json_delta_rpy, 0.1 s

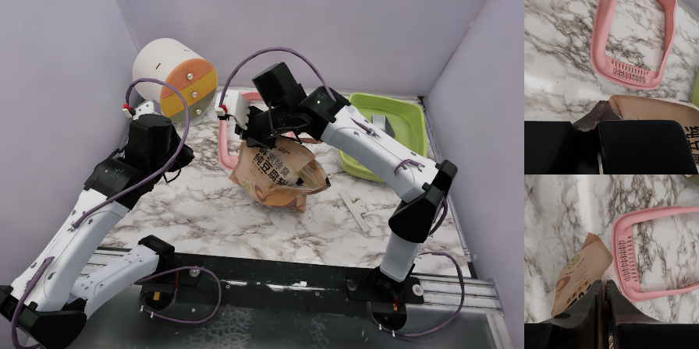R 262 86 275, 23 69 -69, 96 -5 27, 8. L 243 241 248, 86 0 -50, 26 -85 45, 0. Camera -184 27 827, 54 3 -84, 7 -100 1

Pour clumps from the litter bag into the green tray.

{"right": {"position": {"x": -11.0, "y": 10.2, "z": -5.3}, "rotation": {"roll": -1.0, "pitch": 0.0, "yaw": 2.3}, "grip": 0.00}, "left": {"position": {"x": -1.5, "y": 17.3, "z": 4.0}, "rotation": {"roll": 2.6, "pitch": 0.6, "yaw": -0.6}}}
